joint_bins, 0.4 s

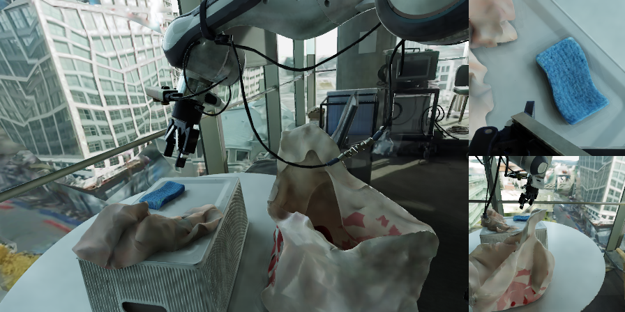R joints 7 48 4 -59 25 114 91, 780 235 252, 6 46 -89, 100 -3 5, 89. Camera 168 424 470, 80 -50 -34, -56 -82 -11

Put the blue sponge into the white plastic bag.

128 128 128 127 128 129 127 255
